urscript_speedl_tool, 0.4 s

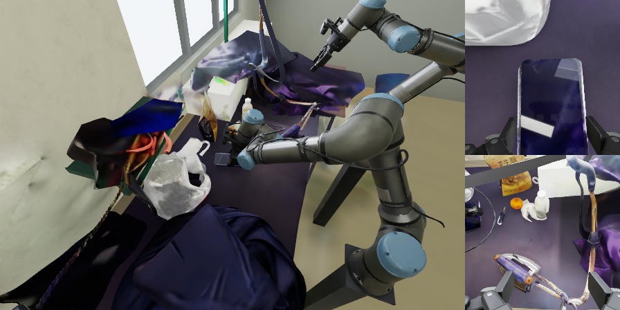R 374 471 972, -45 88 17, 36 0 93, 88. L -14 850 730, -36 93 4, 10 0 99, 81. Camera 887, 0 74 67, 100 0 0

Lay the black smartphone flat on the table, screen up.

speedl(in_tool([0.000, 0.000, 0.000, 0.00, 0.00, 0.00]), a=5) # right
rq_move(0) # right
speedl(in_tool([-0.189, -0.177, -0.067, -0.10, 0.01, 0.28]), a=5) # left
rq_move(136) # left
